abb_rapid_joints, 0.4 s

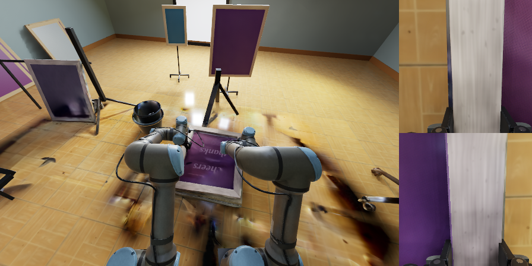R joints -90 -125 -98 -49 91 14, 622 -366 154, -1 0 -100, -25 -97 0, 51. L joints -93 -136 -77 -58 91 10, 724 59 161, 1 0 -100, -23 -97 0, 51. Camera -59 -42 1145, 70 -2 -71, -1 -100 2
T_ROB_R: MoveAbsJ [-90.2,-124.7,-98.3,-48.5,91.0,13.8], vmax, fine, tool0;
T_ROB_R: g_MoveTo 50.8;
T_ROB_L: MoveAbsJ [-93.2,-136.0,-76.6,-58.4,91.3,9.7], vmax, fine, tool0;
T_ROB_L: g_MoveTo 51.0;

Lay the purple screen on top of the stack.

T_ROB_R: MoveAbsJ [-90.4,-124.9,-98.2,-48.4,90.9,13.7], vmax, fine, tool0;
T_ROB_R: g_MoveTo 10.9;
T_ROB_L: MoveAbsJ [-93.2,-136.2,-76.7,-58.4,91.3,9.7], vmax, fine, tool0;
T_ROB_L: g_MoveTo 10.6;
